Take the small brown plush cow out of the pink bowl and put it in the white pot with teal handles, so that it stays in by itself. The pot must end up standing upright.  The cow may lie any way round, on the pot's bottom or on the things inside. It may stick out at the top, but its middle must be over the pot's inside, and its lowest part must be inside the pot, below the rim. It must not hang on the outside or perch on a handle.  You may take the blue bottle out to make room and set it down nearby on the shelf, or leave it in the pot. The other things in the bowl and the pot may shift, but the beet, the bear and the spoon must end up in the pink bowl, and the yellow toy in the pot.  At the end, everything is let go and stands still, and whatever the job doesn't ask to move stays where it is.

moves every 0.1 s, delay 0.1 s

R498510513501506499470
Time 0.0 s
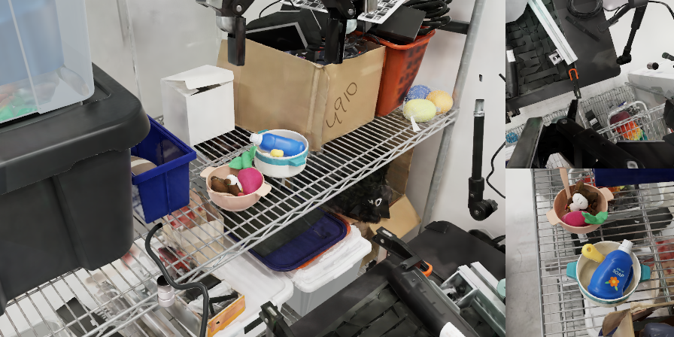C534 R507538350496597474408486463089e604472293

R495520527502512498470
R493532543502519497471
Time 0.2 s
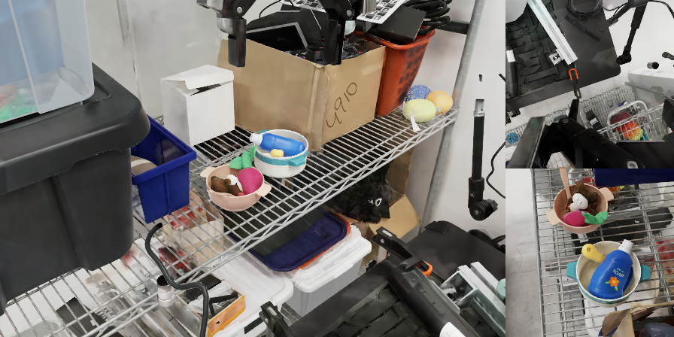C534 R507539352495597475407486466077e603472294

R492541554503524496481
R492546560503526494490
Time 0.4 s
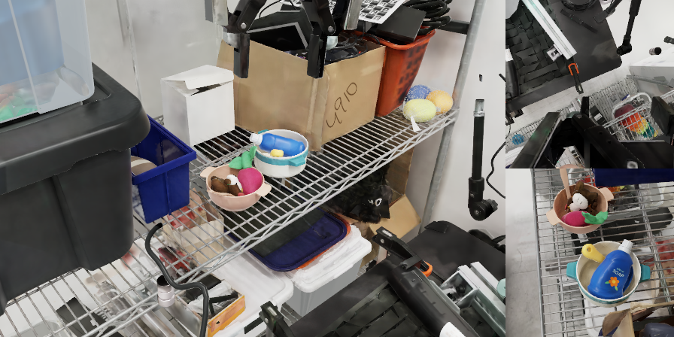C534 R505544359493597476404487476059e600470296

R492547561504527494500
R491546560504527493500
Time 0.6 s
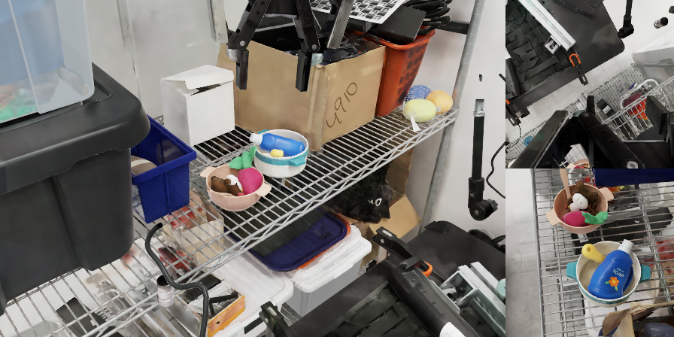C534 R504551367492597478401489489058e595469299

R491544560504527494500
R491544559504527494500
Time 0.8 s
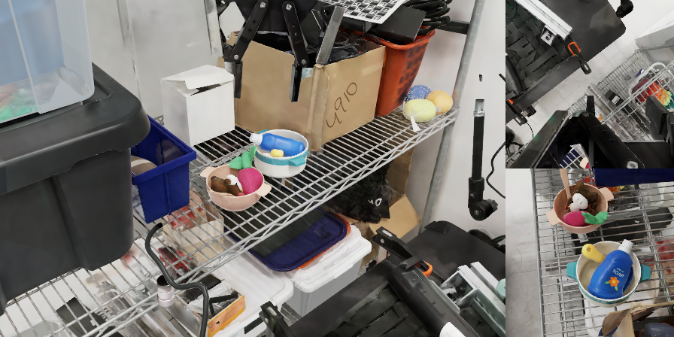C534 R503560378491598482400492506058e589467305

R490543560504527494500
R490542561504526494500
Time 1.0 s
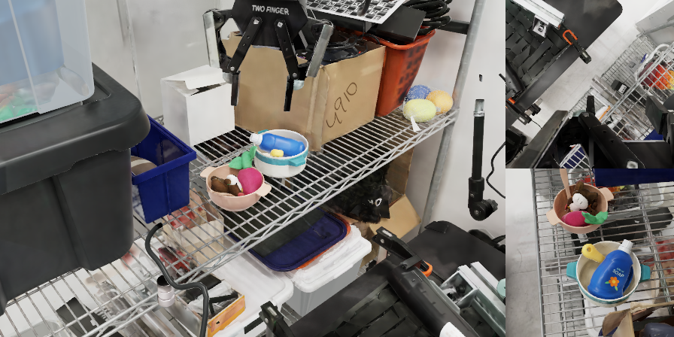C534 R502565384491598484402494516058e586467310

R488541561504526494500
R486540562504527494500
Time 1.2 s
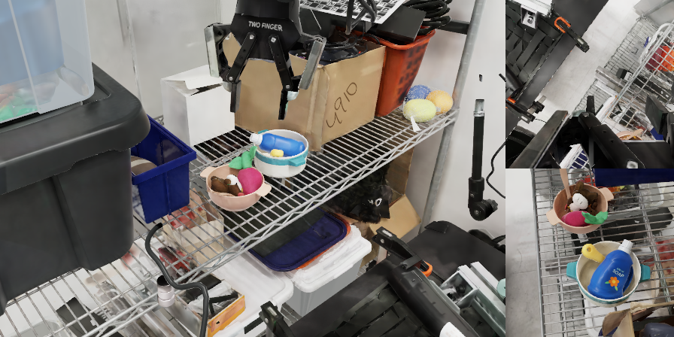C534 R501571392492599487404496529058e582466316

R486540563503527494500
R485541563503527495500
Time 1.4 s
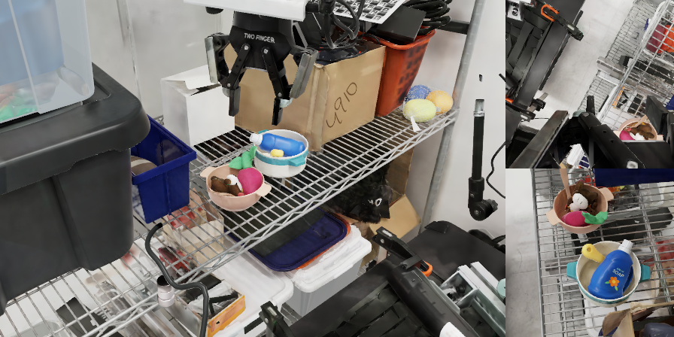C534 R500577400493599490409498541058e578467323

R485542564503527495500
R485543564503527495500
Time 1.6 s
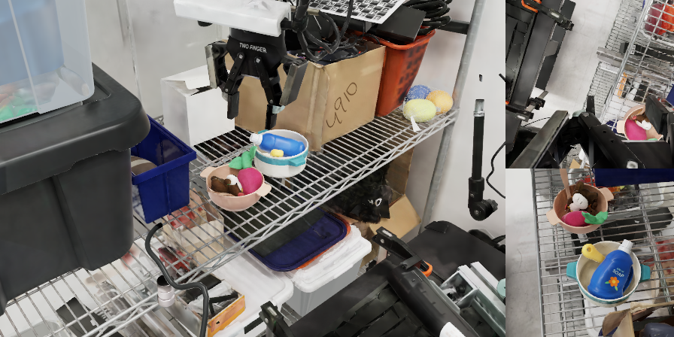C534 R499584409494600492415499553058e574468332

R484543564503527495500
R485544564503527495500
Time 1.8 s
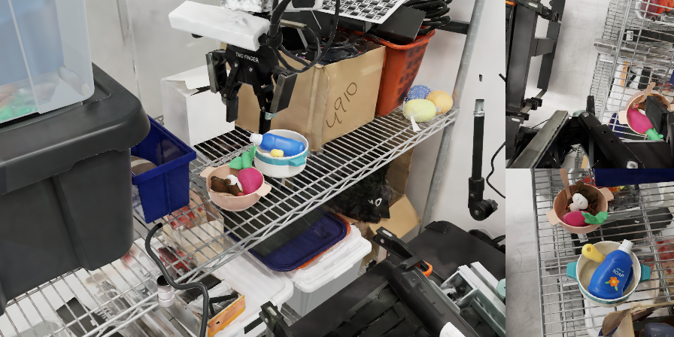C534 R497590417495600494423500564058e570471340

R486545564503527496500
R487550564503526496500
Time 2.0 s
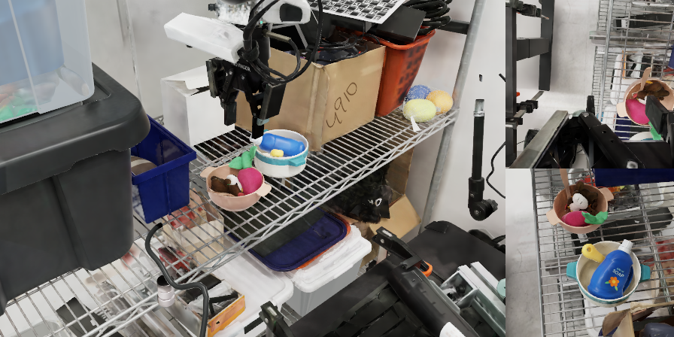C534 R495598427497600497435501576058e566475350

R487553563504524496500
R486558560503516496500
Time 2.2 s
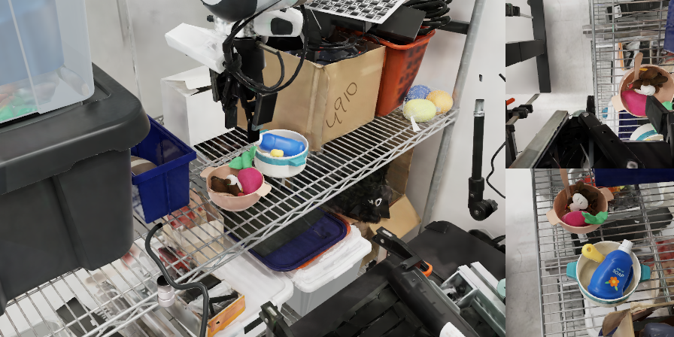C534 R495604433498600498442501582058e564479356

R485562557502509497500
R486555547502505498500
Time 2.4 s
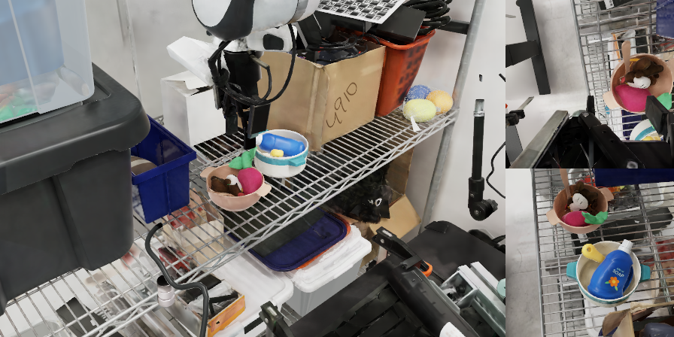C534 R493612440499600498447501585058e560485363

R488546540502503499500
R491528528
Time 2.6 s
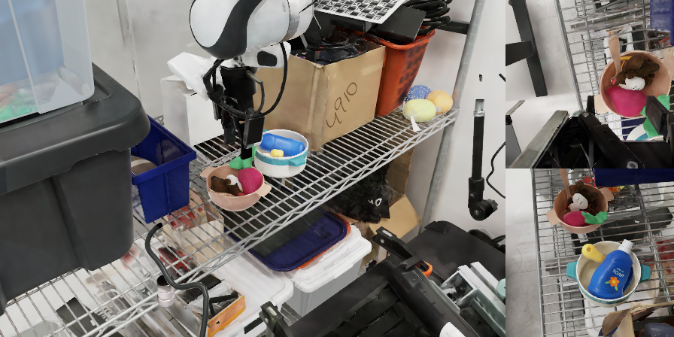C534 R492621445499600498449501586058e557491369

R493512519
R495501513
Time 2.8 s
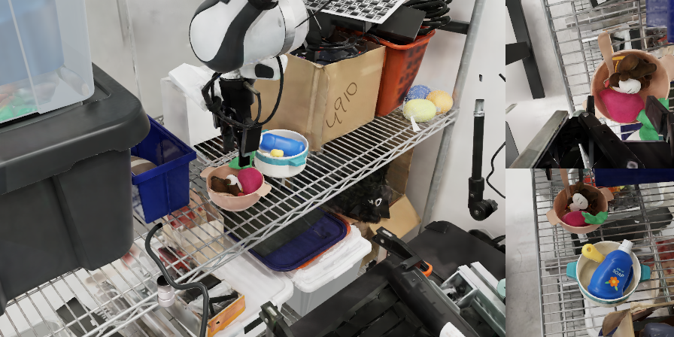C534 R491625448499600498449501586058e555495372

R497497509502500498500
R499497505
